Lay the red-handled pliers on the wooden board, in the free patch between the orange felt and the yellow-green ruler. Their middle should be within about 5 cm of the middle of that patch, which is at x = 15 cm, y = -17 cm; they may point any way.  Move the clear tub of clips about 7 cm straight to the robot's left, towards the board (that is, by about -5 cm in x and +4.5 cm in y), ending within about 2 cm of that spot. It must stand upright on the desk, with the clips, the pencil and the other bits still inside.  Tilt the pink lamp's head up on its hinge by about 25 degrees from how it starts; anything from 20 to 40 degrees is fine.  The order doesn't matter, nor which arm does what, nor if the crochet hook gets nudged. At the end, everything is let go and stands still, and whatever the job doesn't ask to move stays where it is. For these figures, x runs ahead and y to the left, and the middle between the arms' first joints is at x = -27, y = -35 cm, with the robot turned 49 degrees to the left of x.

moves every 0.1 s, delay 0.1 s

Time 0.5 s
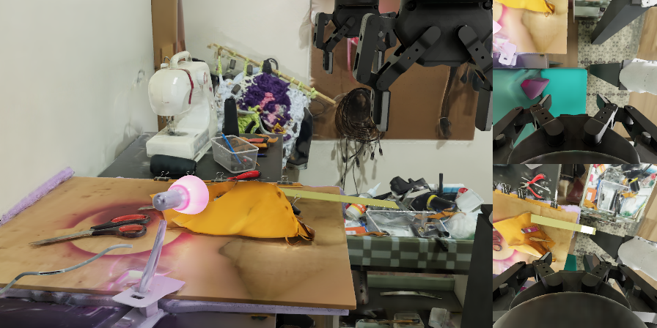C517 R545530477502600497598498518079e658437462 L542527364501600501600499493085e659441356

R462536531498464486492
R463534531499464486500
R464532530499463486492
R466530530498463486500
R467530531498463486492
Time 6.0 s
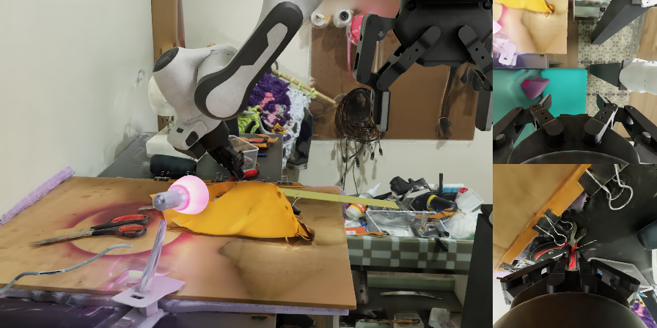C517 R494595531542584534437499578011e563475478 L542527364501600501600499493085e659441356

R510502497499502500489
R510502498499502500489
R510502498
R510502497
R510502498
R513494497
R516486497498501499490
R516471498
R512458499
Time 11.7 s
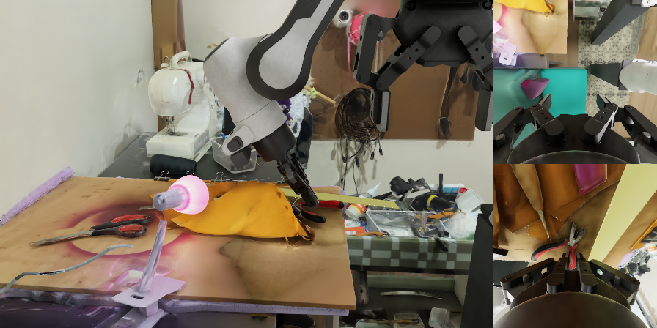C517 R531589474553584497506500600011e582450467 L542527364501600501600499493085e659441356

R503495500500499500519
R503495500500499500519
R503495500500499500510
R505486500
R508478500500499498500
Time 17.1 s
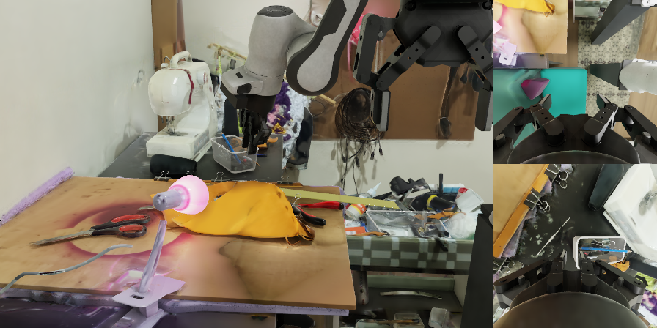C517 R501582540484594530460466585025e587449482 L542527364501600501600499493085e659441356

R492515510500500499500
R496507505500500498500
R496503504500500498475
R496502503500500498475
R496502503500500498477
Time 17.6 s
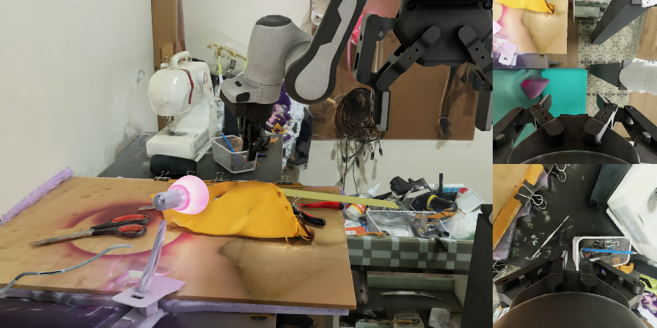C517 R500586541484594530460466585009e584452484 L542527364501600501600499493085e659441356

R497503503500500498491
R497503503
R497503503
R497503503
R497503503
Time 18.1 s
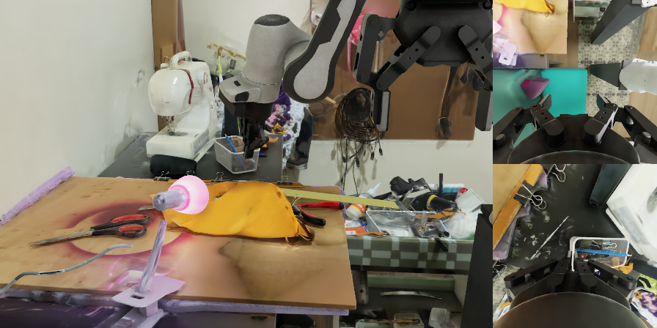C517 R500585541486594530460466585004e584452484 L542527364501600501600499493085e659441356

R498504503
R498504502
R499504501
R500503500
R500503499
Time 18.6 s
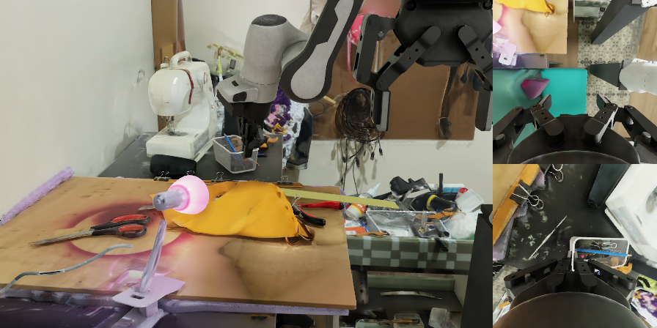C517 R499586543486594531460466585004e583453484 L542527364501600501600499493085e659441356

R501503498
R501503498
R501503498
R501503498
R501503498
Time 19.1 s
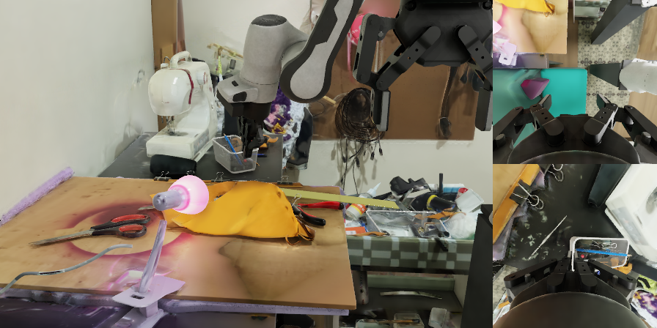C517 R499586543486594531459466585004e583453484 L542527364501600501600499493085e659441356

R501503498
R504497492500501499496
R507491486500502498496
R507489478
R506487470
R505488464501502500496
R505488461
R508489462
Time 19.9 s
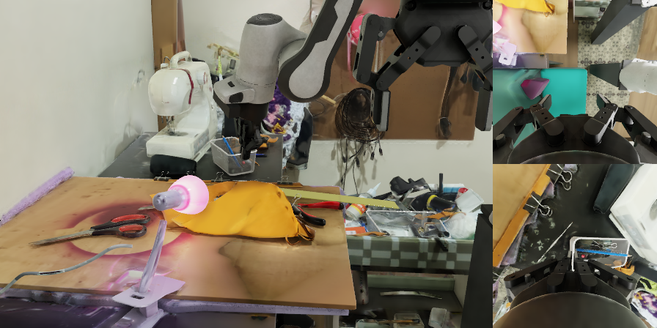C517 R498585535487595530460467585004e583452481 L542527364501600501600499493085e659441356

R510488465
R511489472
R510490478
R507494491501500501496
R504499503
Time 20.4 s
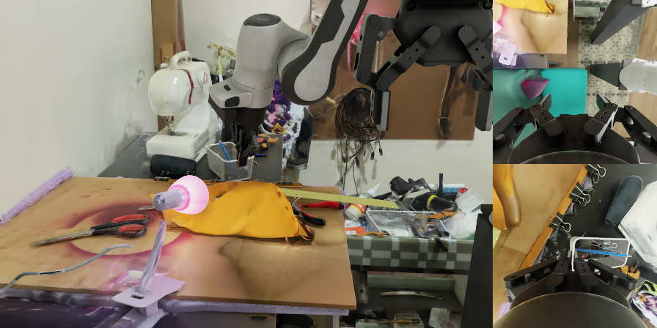C517 R496585525487595530460468586004e583451477 L542527364501600501600499493085e659441356

R505499506
R505499505
R504499504
R504499503
R504499503
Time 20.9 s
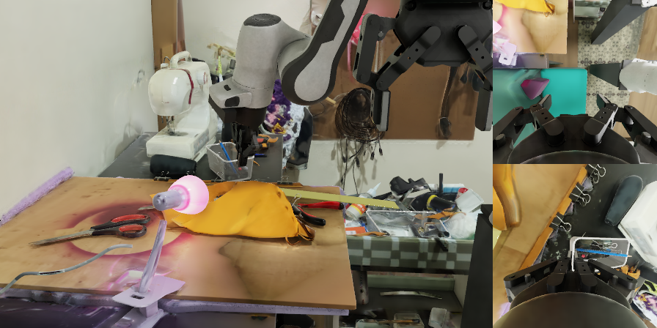C517 R496585525487595530460468586004e583451477 L542527364501600501600499493085e659441356

R504499503
R504499503
R504499502
R503499501
R503498500
R502498499
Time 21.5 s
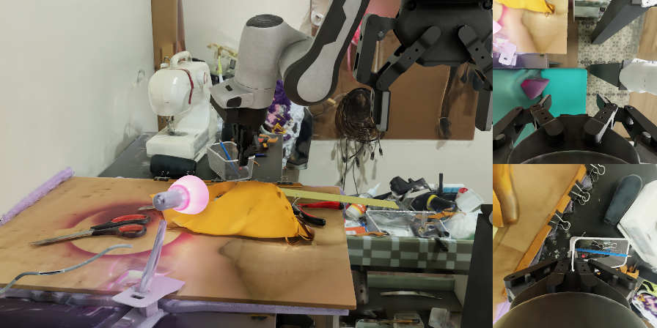C517 R497586526486594530459467585004e583451477 L542527364501600501600499493085e659441356

R502498499
R502498498
R503497498500500500521 L490502506499501501500
R504496497500500499521 L480503512
R504495497500500499521 L468506519497503502495
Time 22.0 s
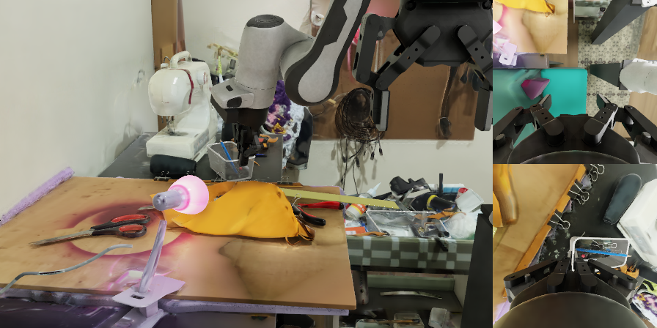C517 R498586526486594530460467585015e584450477 L541527365500600500600500493085e657440356

R502493497500499500510 L459510525495504501495
R502483494500499500500 L445514534494506500491
R504475491500499499500 L435517540493508499495
R506462486 L425519545493510499490
R507451482 L418521548492511499494
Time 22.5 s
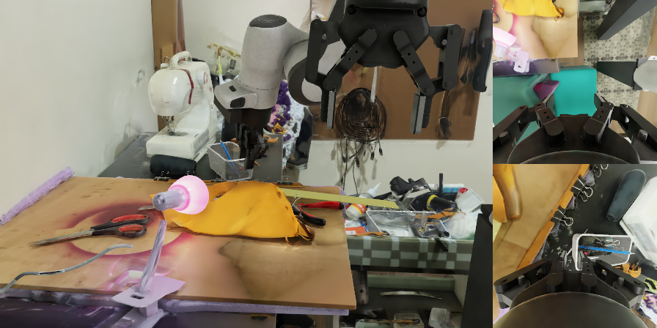C517 R500584526487594530460467586025e587448476 L525529376495600495598504483075e641436359

R508440478499498499525 L414522550492511500489
R510434476499498499525 L413523551492511500494
R512436477498498499540 L417521550491510499489
R512441478498498499537 L421519548491510497494
R510455482497498499536 L425517545491509498490
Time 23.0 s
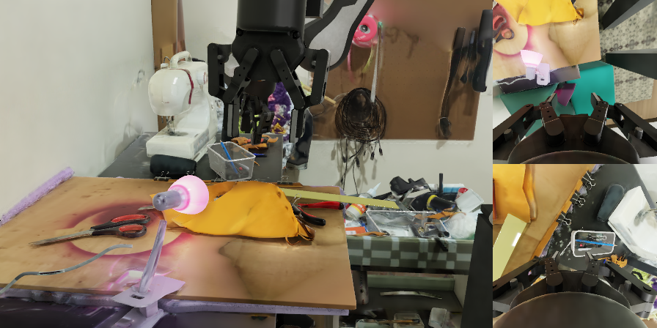C517 R502564521487594532460466585061e599440473 L498536394493599486594502467058e610435364

R508467485497499500524 L428516542492509499495
R501482490498499501513 L436514535493508499493
R495492493 L444512529494507499500
R493497494 L459508521496505500500
R493497494 L470505515499504501500
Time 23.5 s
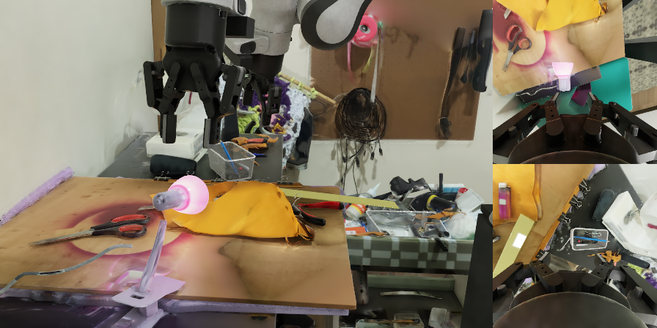C517 R504557519486594532460465585085e607437472 L477541407492598481590499456051e588442370

R493497494 L482502507
R493497494 L490499502
R493497494 L493498500
R493497494 L494499500
R493497495 L495500500
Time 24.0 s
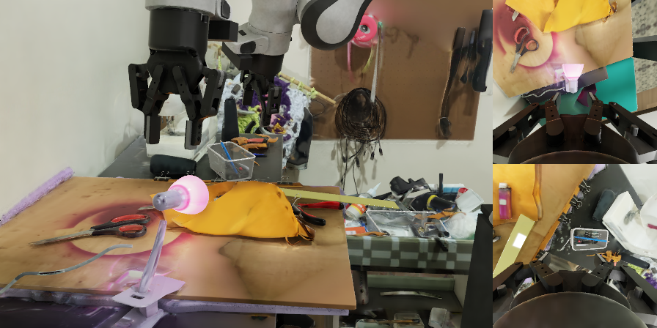C517 R504557518486594531460466585085e607437471 L474541409491598482590500456051e583444371

R494497497 L495500500
R495497500 L496500500
R497498502 L496501500
R499500502 L498502501
R500501502 L499502501
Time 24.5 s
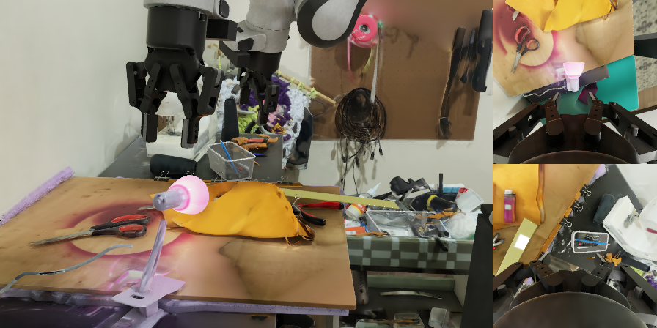C517 R502556517486594530459467585085e607437471 L473541409490598481589500454051e583444371

R500502501
R500502501
hold
hold
hold
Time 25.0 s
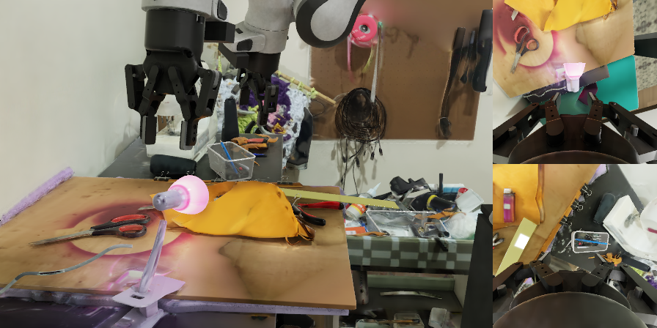C517 R502557518486594530459467585085e606437471 L473542409491598481589500454051e582445371

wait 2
L499507499499499502500
L496515499499498503500
L496527498499497503491
L497537497500497503491
L497544495501497503492
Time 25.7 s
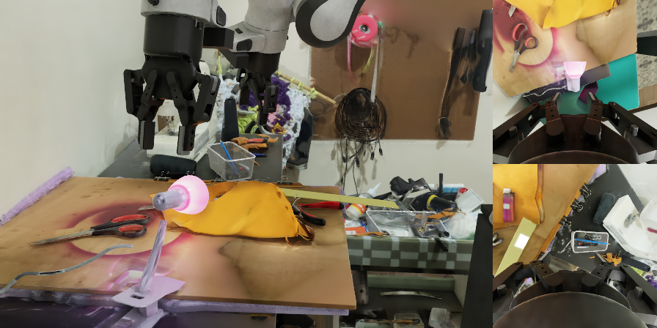C517 R502557518486594530459467585085e606437471 L472546409489597479589500454042e580446372

L497545493501497502500
L497539493501498502500
L497531494501498502500
L500520496501498501500
L503512497501498500500
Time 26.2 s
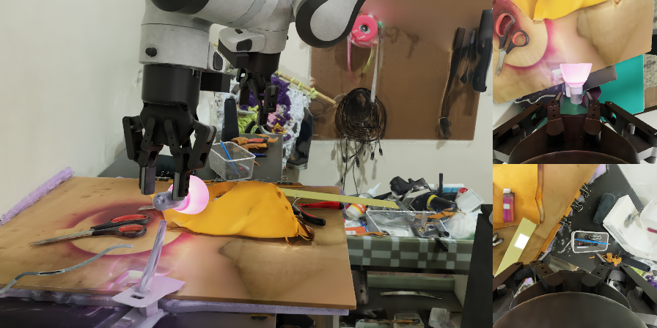C517 R502557518486594530459467585085e606437471 L471560407491597479589499454042e576449372

L503506498
L502502499
L502502499
L502502499
L502502499
L502502499
L502502499
L502501499
L502500499
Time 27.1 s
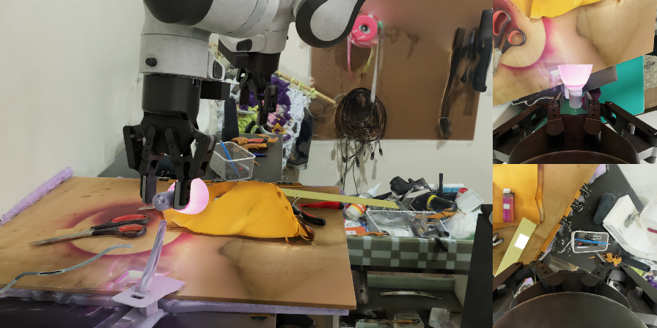C517 R502557518486594530459467585085e606437471 L471561406491597479589499455042e575450372

L502499499
L502498500
L502497500
L502497500
L502497500
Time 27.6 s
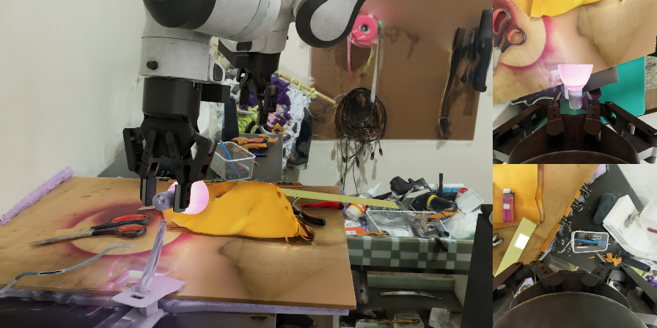C517 R502557518486594530459467585085e606437471 L471562406490597480590500455042e575450372

L502498500
hold
hold
hold
hold
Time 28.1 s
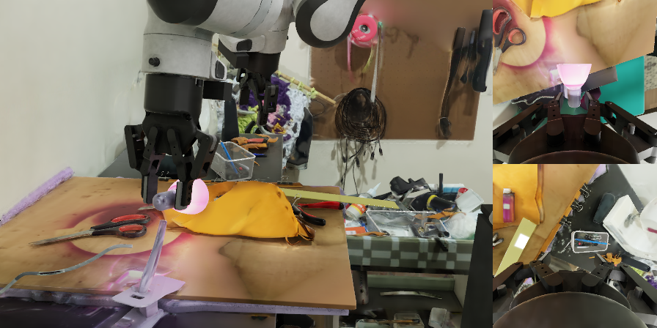C517 R502557518486594530459467585085e606437471 L472561406490597479589500455042e576449372

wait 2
L500501501501500500475
L500501501501500500475
L500500501500500500477
L500500501500500500493
L500500501500500500493
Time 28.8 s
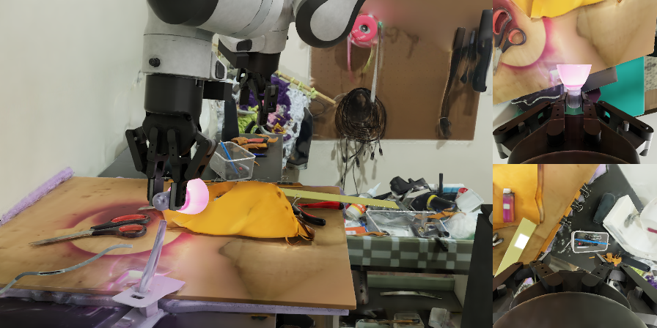C517 R502557518486594530459467585085e606437471 L472561406490597480590500456024e576449372

L500500501500500500493
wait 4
L496503502505502498490
L493505503511503496490
L493505499515503492490
L494504495517504489490
L494504494519504488490
L494505493521505486490
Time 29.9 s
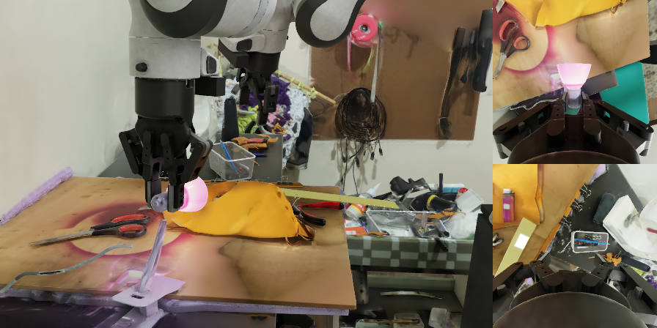C517 R502557518486594530459467585085e606437471 L471561405496600494589500455024e575450369

L494505494521505486490
L494506494521505487490
L495506493516504489490
L496507493512503492490
L497506495507503494490
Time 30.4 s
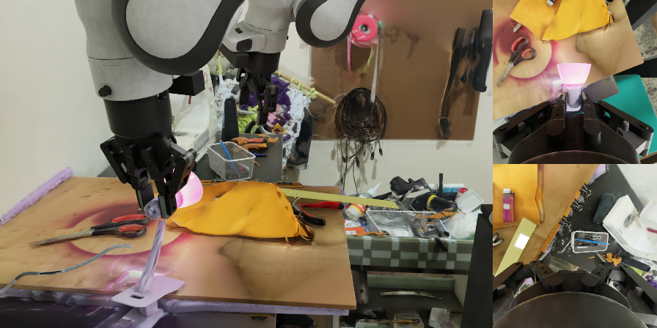C517 R502557518486594530459467585085e606437471 L470562403508598518588501453024e571452362

L497506496504503496490
L498505496503503497490
L498505496502503497490
L498505496502503497490
L498505496502503497490
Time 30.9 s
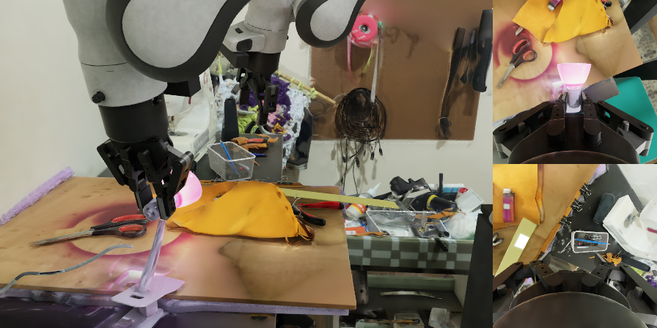C517 R502557518486594530459467585085e606437471 L470562402510597521588501453024e569453361

L498505496502503497490
L498505497501502498490
L498505497
L499504498
L499504498
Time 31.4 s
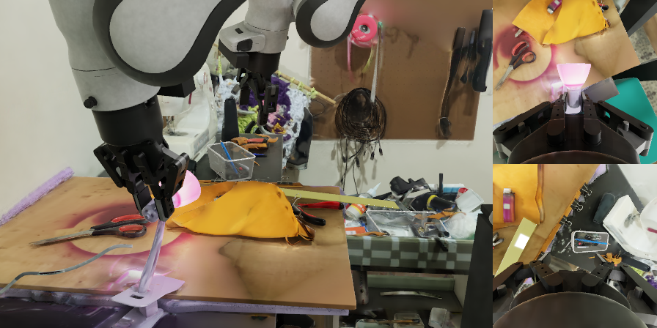C517 R502557518486594530459467585085e606437471 L469562402513596523588500452024e568454359

L499504498
L499504498
L499504498499501501526
L499504498499501501526
L499504498499501501526
L498502499499500501515
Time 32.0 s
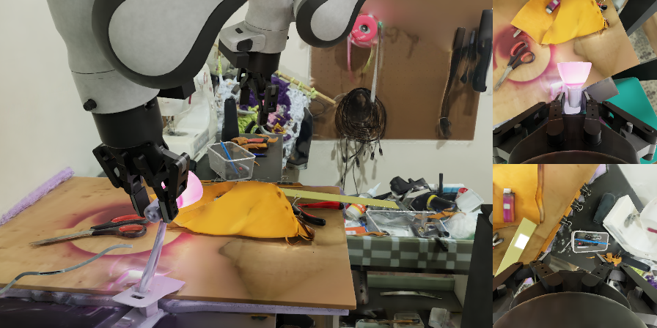C517 R502557518486594530459467585085e606437471 L470564401514596524587499451048e567455359

L497498500
L496496501
L496495501
L498496501
L500498501
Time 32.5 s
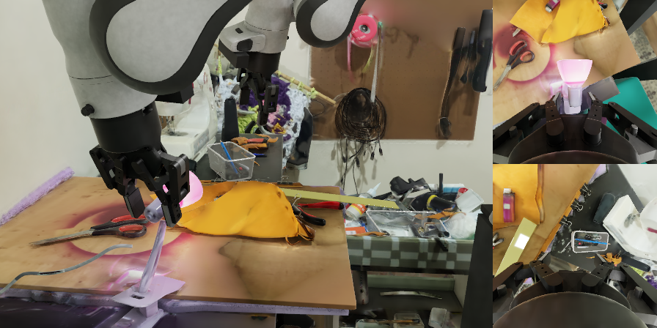C517 R502557518486594530459467585085e606437471 L469564401514596524587500451050e567455359

hold
L502499499
L502499498
L503489495499499499506
L504479493500500498506
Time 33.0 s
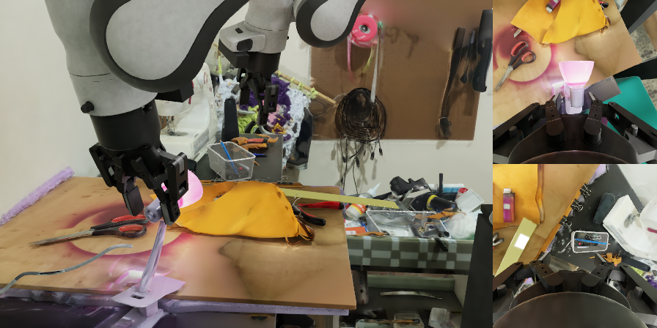C517 R502557518486594530459467585085e606437471 L468563402513596523587500450051e568455359

L502464490500500498518
L501452489501500498513
L499446487501500498523
L498445487501499498512
L497460490501499499515
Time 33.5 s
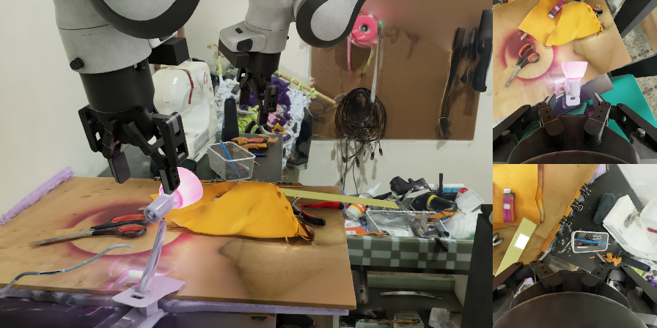C517 R502557518486594530459467585085e606437471 L467548398513597521587500450080e571452359

L495475494501498499505
L498490498
L500499500502499498500
L502502501502499497500
L502502501502499497500
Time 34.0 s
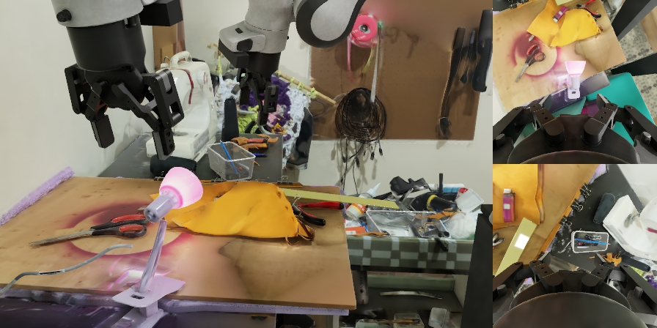C517 R502557518486594530459467585085e606437471 L466541396511597521587501451085e573450359

L502502501502499497500
L502502501502499497500
L501502501502500498500
hold
L498501502
L498500503
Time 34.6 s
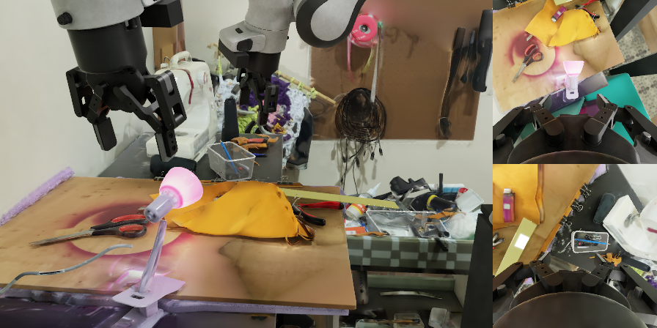C517 R502557518486594530459467585085e606437471 L467542395512597521587499451085e573450359

L498499504
L499499504
L500499502
hold
hold
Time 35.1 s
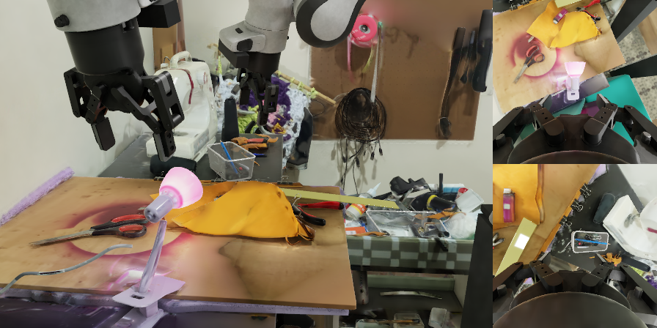C517 R502557518486594530459467585085e606437471 L466542396513597523587500451085e572451359

hold
hold
hold
hold
hold
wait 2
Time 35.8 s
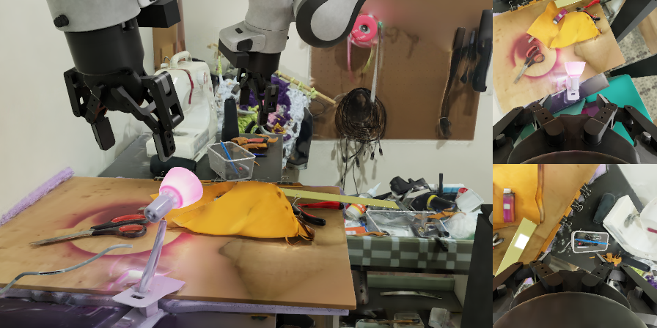C517 R502557518486594530459467585085e606437471 L466542396513597523587500451085e572451358

hold
hold
hold
hold
